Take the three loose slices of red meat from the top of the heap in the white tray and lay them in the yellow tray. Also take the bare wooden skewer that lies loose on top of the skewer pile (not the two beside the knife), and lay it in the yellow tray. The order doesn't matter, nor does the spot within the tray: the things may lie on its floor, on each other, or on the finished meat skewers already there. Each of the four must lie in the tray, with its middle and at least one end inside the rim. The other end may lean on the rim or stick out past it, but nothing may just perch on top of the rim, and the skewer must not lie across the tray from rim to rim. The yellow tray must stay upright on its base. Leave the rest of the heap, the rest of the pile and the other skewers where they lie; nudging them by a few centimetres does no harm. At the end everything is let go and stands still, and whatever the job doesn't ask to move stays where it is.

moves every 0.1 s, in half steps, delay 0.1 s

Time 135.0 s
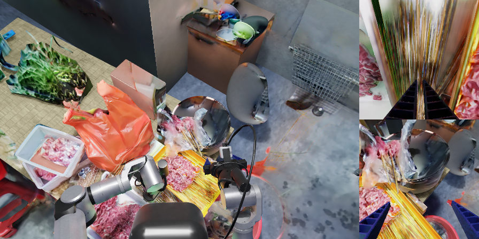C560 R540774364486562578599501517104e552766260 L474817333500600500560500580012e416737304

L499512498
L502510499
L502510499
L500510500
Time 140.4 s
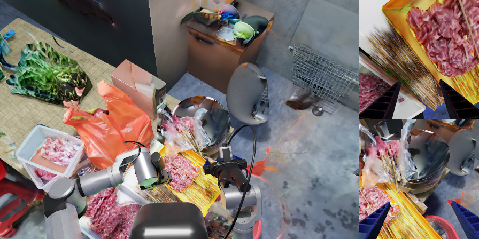C560 R540774364486562578599501517104e552766260 L475800337511599508596487525068e409726307

L422520433498556512500
L427520433498556512500e449502467
L427520433496556510500e451504466
L433526439495548509500
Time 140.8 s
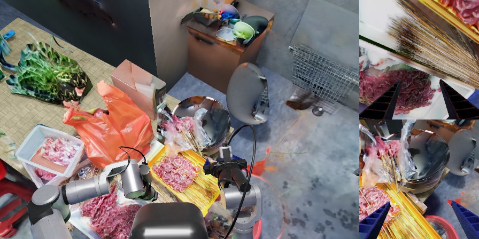C560 R540774364486562578599501517104e552766260 L459804324505600502598495483068e397725301

L437532448498542510500
L457538459498524505500
L471538471498506501500
L482528484
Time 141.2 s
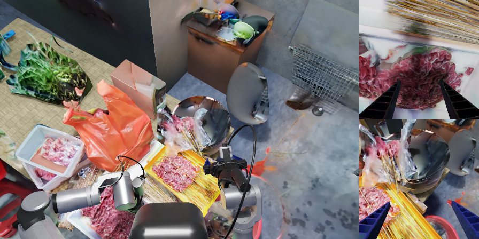C560 R540774364486562578599501517104e552766260 L448811315500600500592500461068e391726296

L490520491
L497510497
L497504499
hold
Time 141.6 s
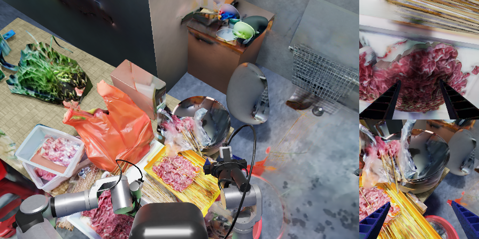C560 R540774364486562578599501517104e552766260 L446815313501600500592499461068e389727293

hold
L501504502
L501508502
L502510499
L502510499
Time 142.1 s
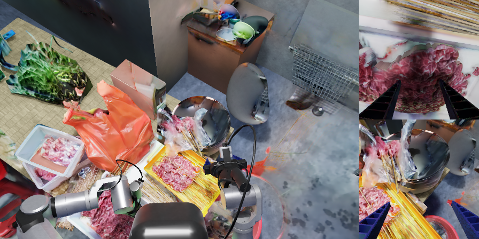C560 R540774364486562578599501517104e552766260 L446815313501600500592499461068e389727293

L502508499
L500508500
L500508500
L500508500
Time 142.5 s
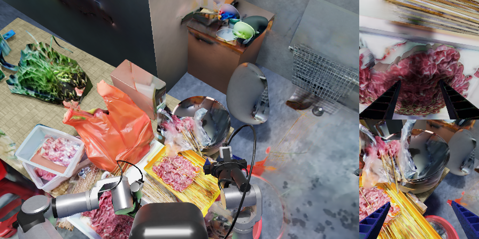C560 R540774364486562578599501517104e552766260 L447817313501600500592499461068e390728293

L502508499
L500508500
L500508500
L500500500
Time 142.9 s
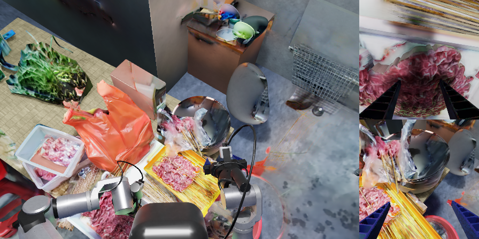C560 R540774364486562578599501517104e552766260 L447818313500600500592499461068e390729293

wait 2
L500498500
L499496498
L500494500
L502494499
L500498500500500500494
L501500502500500500494
L501500502500500500488
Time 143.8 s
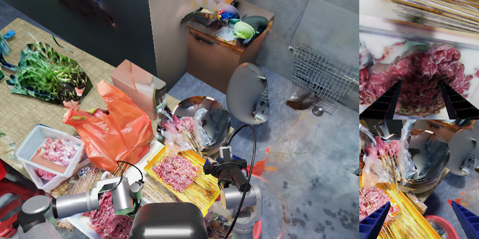C560 R540774364486562578599501517104e552766260 L446818313501600500592499461065e390729293

L501500502500500500488
L501498502500500500488
L501498502500500500488
L501498502500500500488
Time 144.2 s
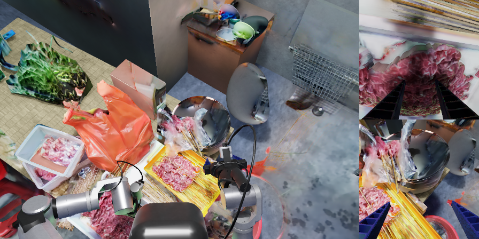C560 R540774364486562578599501517104e552766260 L446818313500600499592499461052e390729293

L500500500500500500488
L500500500500500500494
L500500500500500500494
L501484502500500500494
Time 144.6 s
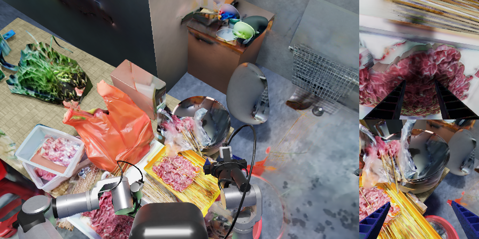C560 R540774364486562578599501517104e552766260 L446818313500600499592499461051e390728293

L501466502500500500504
L512442514504502498500
L523428523506504498500
L548436552509508496500
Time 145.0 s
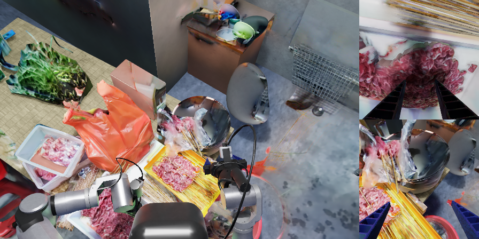C560 R540774364486562578599501517104e552766260 L448809314501600500592499460051e391725296

L565452573509510496500
L576470583510512494500
L576478588510510494500e566508540
L576484588509510496500e574508536
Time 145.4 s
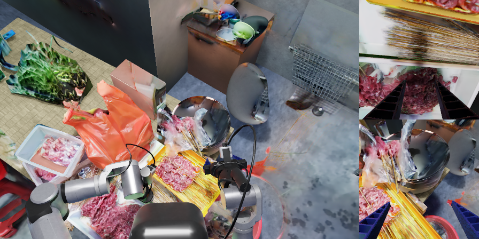C560 R540774364486562578599501517104e552766260 L459801326504600505589499453051e398723303

L578482589509508496500
L576488590511508495500
L576492590510510494500
L568502580509508496500
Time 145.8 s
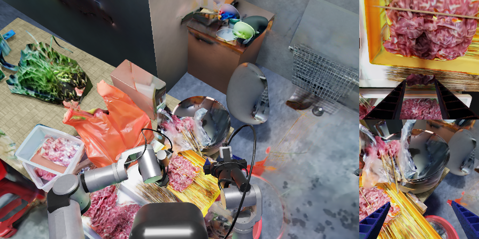C560 R540774364486562578599501517104e552766260 L478798346509599512584499445051e416723310

L561510574507506497500
L539526551
L519538531
L504536514
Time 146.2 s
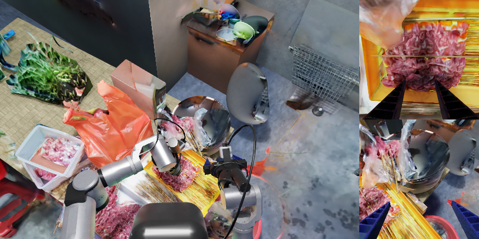C560 R540774364486562578599501517104e552766260 L489801358512598516581499442051e429723313

L502524504
L496514502
L500506500
hold
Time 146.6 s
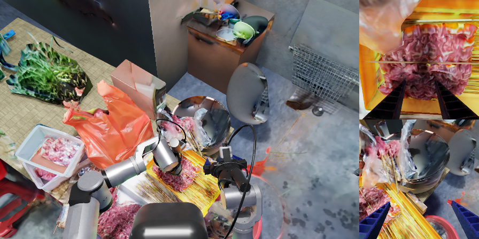C560 R540774364486562578599501517104e552766260 L490805359512598516581500442051e432725313

hold
hold
L498502501500500500526
L498500501500500500526
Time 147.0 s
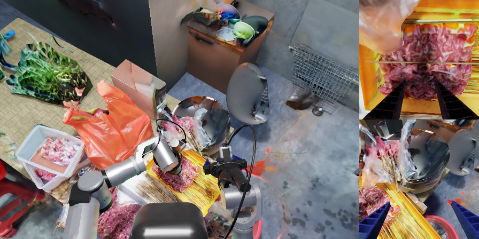C560 R540774364486562578599501517104e552766260 L490805359512598516581500442055e431725313

L497482497500500500517
L493466494
L473462472500498500500
L453468450498494501500
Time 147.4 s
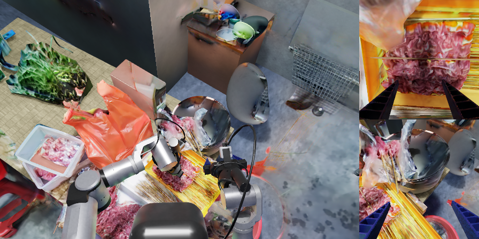C560 R540774364486562578599501517104e552766260 L488801358511598516582500443076e428724313

L431488427493492503500
L423500413491492504500
L417512409491490504500
L418514408491490504500
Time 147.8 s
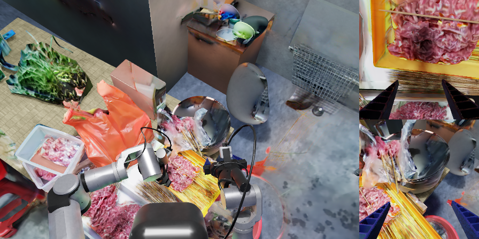C560 R540774364486562578599501517104e552766260 L473799344508599512586500449076e412724309

L417520409491490504500e421520451
L417522409491488504500e425518445
L417524409489488505500
L416522412489488505500
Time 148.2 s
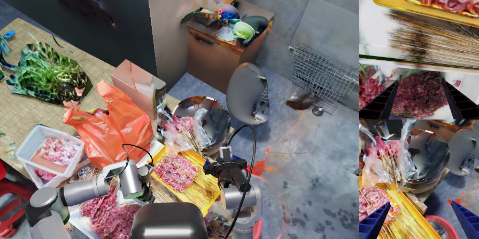C560 R540774364486562578599501517104e552766260 L458803328504600507590499456076e397726300

L426528420491490504500
L435534427493492503500
L454538446496496502500
L467540462
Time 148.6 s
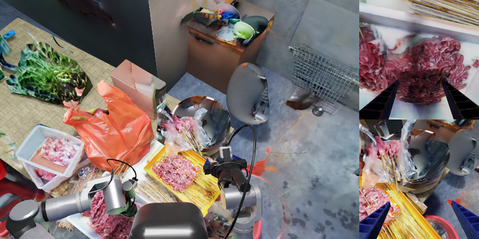C560 R540774364486562578599501517104e552766260 L441810311501600501593500463076e384726289

L484530478
L489522485
L496510495
L497504497
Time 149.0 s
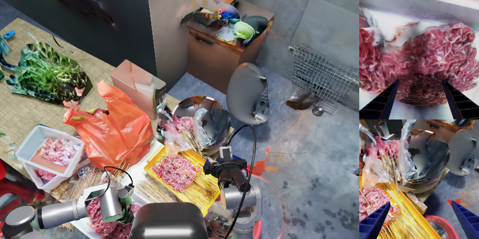C560 R540774364486562578599501517104e552766260 L438815307501600501593499463076e382727284

hold
hold
L498504501500496500500
L498508501500494500500
L498508501
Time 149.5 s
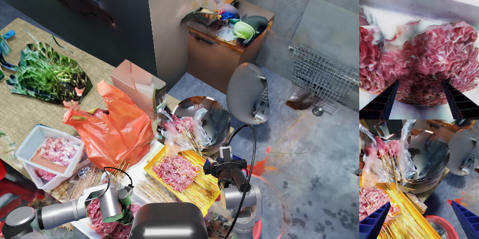C560 R540774364486562578599501517104e552766260 L437816307501600501593500464076e381727284

L500506500
L499506498500498500500
L501508497
L502508499
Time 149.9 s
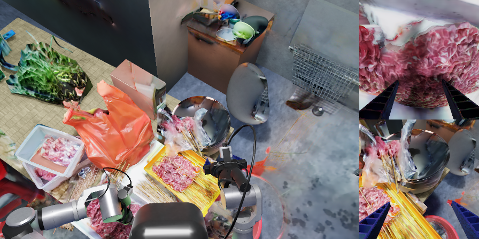C560 R540774364486562578599501517104e552766260 L437817307501600501594500466076e381728284

L502508499
L500508500
L501508497
L501508497
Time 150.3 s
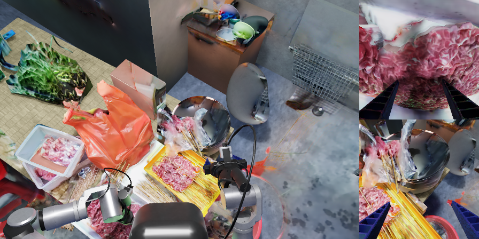C560 R540774364486562578599501517104e552766260 L437818307501600501594500466076e382728284

L500500500
hold
L500498500
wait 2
L500498500500500500494
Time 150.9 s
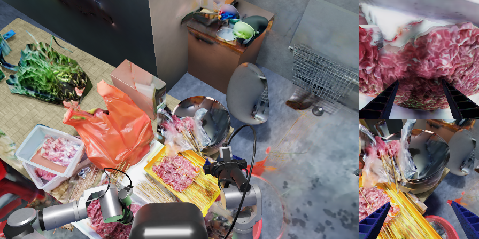C560 R540774364486562578599501517104e552766260 L437818307501600501594500466076e382728284

L500498500500500500494
L500498500500500500488
L502500499500500500488
L502500499500500500488
